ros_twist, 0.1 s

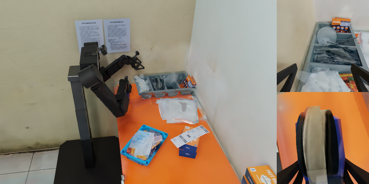R 257 245 42, 12 48 -87, 97 -25 -1, 62. L 410 329 253, 89 9 -44, 10 -99 0, 98. Camera 120 -1542 1262, 11 82 -56, 99 -14 0

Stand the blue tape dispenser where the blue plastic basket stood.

right_twist: {linear: {x: 0.010, y: 0.002, z: 0.008}, angular: {x: 0.01, y: -0.03, z: 0.00}}
right_gripper: {position: 0.100}
left_twist: {linear: {x: 0.000, y: 0.000, z: 0.000}, angular: {x: 0.00, y: 0.00, z: 0.00}}
left_gripper: {position: 0.100}
